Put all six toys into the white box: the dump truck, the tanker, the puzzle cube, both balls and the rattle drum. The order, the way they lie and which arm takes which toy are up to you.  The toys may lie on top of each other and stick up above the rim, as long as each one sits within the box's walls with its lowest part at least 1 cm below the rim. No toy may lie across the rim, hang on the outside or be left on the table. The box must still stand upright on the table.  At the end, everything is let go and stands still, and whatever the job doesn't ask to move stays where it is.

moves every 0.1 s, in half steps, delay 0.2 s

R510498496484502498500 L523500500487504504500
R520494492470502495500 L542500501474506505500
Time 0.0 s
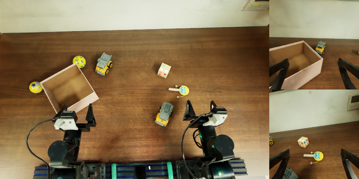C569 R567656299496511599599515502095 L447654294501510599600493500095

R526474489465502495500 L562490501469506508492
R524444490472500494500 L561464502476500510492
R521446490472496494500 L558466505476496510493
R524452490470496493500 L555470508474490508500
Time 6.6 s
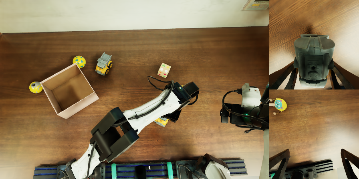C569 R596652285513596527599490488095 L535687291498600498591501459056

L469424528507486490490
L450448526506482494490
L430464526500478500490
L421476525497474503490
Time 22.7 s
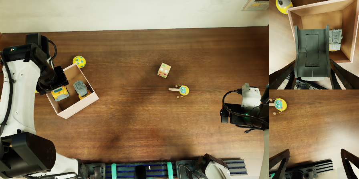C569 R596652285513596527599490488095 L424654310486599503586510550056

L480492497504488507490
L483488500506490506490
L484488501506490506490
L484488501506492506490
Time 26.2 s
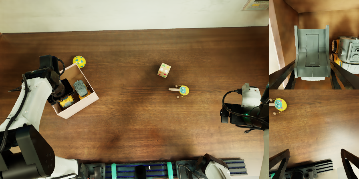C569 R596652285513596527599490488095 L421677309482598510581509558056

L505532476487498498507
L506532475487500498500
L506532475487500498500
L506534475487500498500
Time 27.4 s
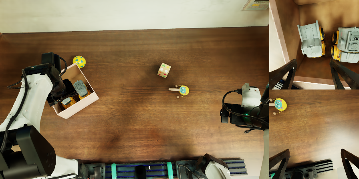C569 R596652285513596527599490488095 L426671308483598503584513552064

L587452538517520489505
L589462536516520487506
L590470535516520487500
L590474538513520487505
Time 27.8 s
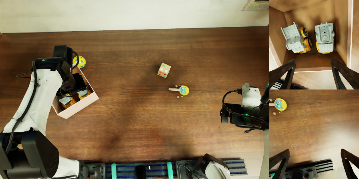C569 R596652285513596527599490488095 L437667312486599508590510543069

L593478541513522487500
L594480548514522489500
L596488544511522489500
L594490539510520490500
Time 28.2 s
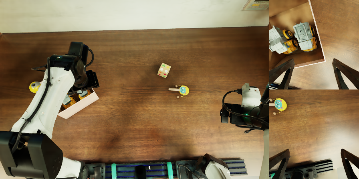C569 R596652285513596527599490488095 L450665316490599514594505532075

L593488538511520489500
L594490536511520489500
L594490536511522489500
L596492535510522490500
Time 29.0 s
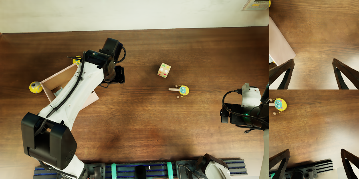C569 R596652285513596527599490488095 L477666326499597524600499510075

L594494534511524492500
L593496532511524492500
L594498531513526493500
L594498531511528494500
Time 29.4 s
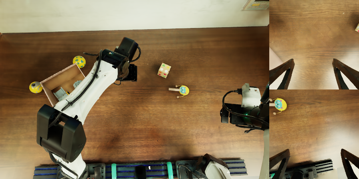C569 R596652285513596527599490488095 L491667331504596529600496499075

L594498531511528494500
L593498532513526496500
L593498532513526496500
L593500532514526497500
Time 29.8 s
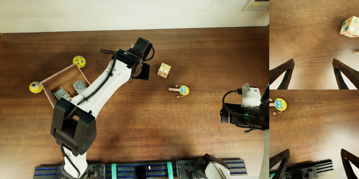C569 R596652285513596527599490488095 L505669335509594534599495487075

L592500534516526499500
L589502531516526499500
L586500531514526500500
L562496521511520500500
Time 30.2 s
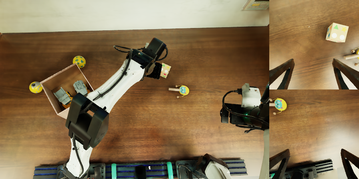C569 R596652285513596527599490488095 L519671340515591538597494476075

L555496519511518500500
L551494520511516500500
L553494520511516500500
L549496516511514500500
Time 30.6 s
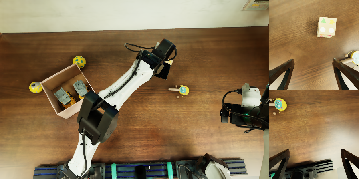C569 R596652285513596527599490488095 L528673344518589541594496467075

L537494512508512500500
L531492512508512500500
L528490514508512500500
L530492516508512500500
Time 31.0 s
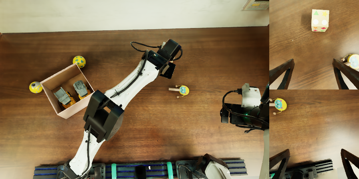C569 R596652285513596527599490488095 L533674345519588542593497463075

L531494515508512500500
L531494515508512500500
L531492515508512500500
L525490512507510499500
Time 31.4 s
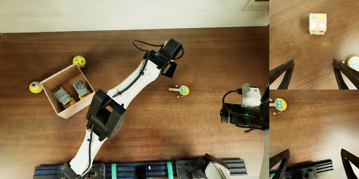C569 R596652285513596527599490488095 L535674347520588544592499460075

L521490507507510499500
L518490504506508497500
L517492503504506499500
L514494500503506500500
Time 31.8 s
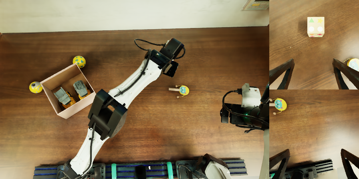C569 R596652285513596527599490488095 L537674348521587545591499458075

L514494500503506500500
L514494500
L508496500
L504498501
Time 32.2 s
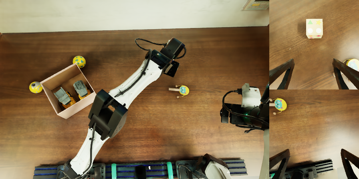C569 R596652285513596527599490488095 L538674348522586546590500457075

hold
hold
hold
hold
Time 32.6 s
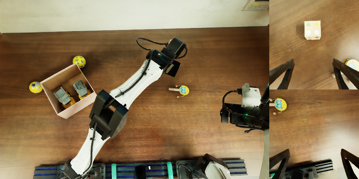C569 R596652285513596527599490488095 L539673349523586546590500456075

L507506524507500496500
L515512550514498492500
L519520571519498490500
L513524579520498492500
L510526582523498492500
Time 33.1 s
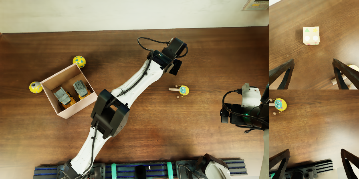C569 R596652285513596527599490488095 L542674353526582551589499455075

L502526588524496490500
L491544568520494492500
L484566546517494495500
L479570521508496500500
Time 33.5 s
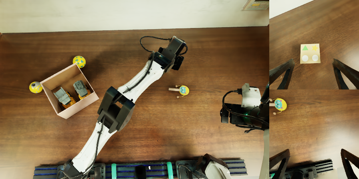C569 R596652285513596527599490488095 L548679365533572561589498454075

L473580504499496507500
L475570500496496507500
L476550501496496504460
L477536503496496504460
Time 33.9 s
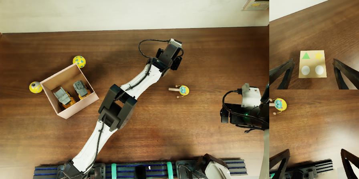C569 R596652285513596527599490488095 L548686369535567566589498455075

L477526503496496504460
L479524504496496504460
L479524504497496503460
L479524504497496503460
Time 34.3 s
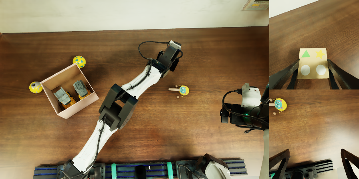C569 R596652285513596527599490488095 L548688369534567566589499455049

L477476505496496504490
L479428507494494506490
L455424497494490500490
L442432492501484493490
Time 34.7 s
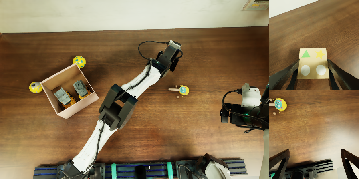C569 R596652285513596527599490488095 L547688368533569564589500455050

L429426482502480490490
L424412482500478492490
L424406488503476489490
L427398488504476487490
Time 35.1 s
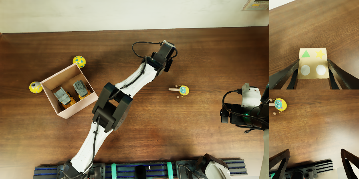C569 R596652285513596527599490488095 L537688365526575561592500461050

L428394486507476487490
L431394484507476487490
L429398482507476487490
L427404482506476489490
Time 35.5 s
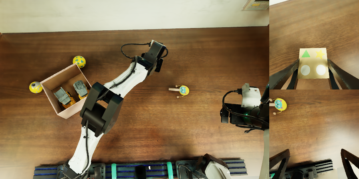C569 R596652285513596527599490488095 L523684361519578560596499471050

L425410481506476489490
L425412481506476489490
L424414479507476490490
L425416478507476490490
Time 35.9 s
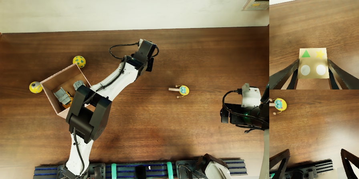C569 R596652285513596527599490488095 L511679358513579560598497482050

L425418478507476490490
L425422478509476489490
L424424479510476490490
L424426476509476492490
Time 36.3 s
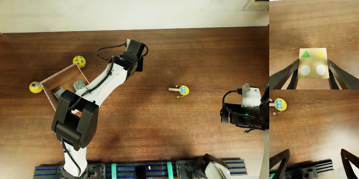C569 R596652285513596527599490488095 L498674354507580559600496494050

L424428476509476492490
L424428476510476493490
L423430475510476493490
L423434475510476493490
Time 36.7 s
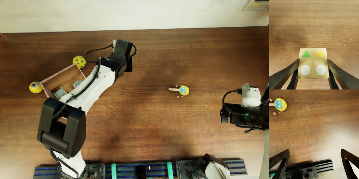C569 R596652285513596527599490488095 L485670350501581558600495505050

L424436474511476494490
L424438474511476494490
L423440472511476494490
L423442472511476494490
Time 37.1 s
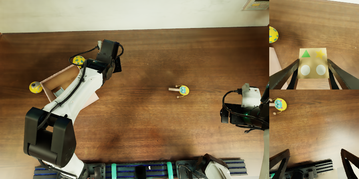C569 R596652285513596527599490488095 L472667346495581558598494517050

L423446472511476494490
L425450472510478496490
L424452471511478497490
L424450471511478497490
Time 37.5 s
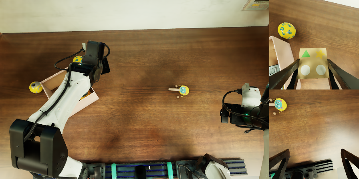C569 R596652285513596527599490488095 L459664343488581557596493529050

L425450472514478497490
L425450472514478497490
L427452471514478497490
L425456472513478499490
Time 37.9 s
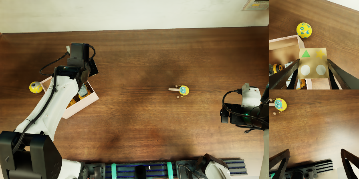C569 R596652285513596527599490488095 L446662339482581556592493539050

L449462480510484499490
L461462485513488499490
L463460485513488499490
L462460484513488499490
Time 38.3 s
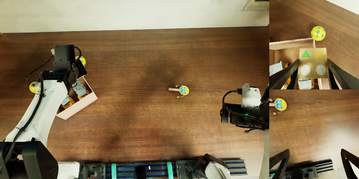C569 R596652285513596527599490488095 L434661335477580555587492548050

L470456490514490500490
L477462494514492500490
L482466496514492500490
L482466498514492500490
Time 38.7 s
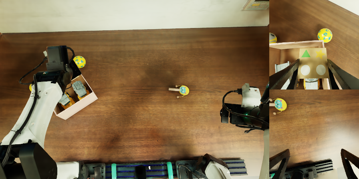C569 R596652285513596527599490488095 L428660334473580554584492553050

L483466500514492500490
L482466501514492500490
L482470498513492499490
L487472498511492500490
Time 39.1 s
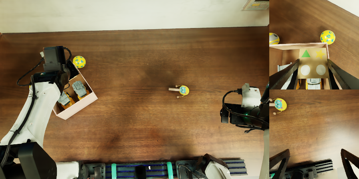C569 R596652285513596527599490488095 L426660334472579554583491556050

L493472499511494500490
L499472501511496500490
L499472499511496500490
L499472499511496500490
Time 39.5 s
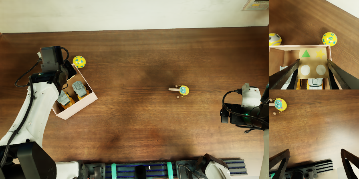C569 R596652285513596527599490488095 L424660334471579554581491557050

L499472499510496499490
L499470499510498499490
L499474501508498500490
L499484501
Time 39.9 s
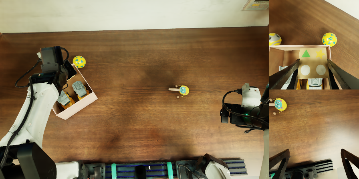C569 R596652285513596527599490488095 L424659334470578555581490558050

L500494500
L500498500
hold
L496502499489500491490
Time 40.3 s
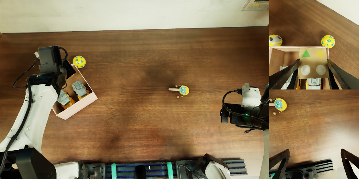C569 R596652285513596527599490488095 L423657333470576557580488558050

L492504497479498484490
L493522504483498486490
L503546514494502489490
L508572511494504491490
L506590506493504493490
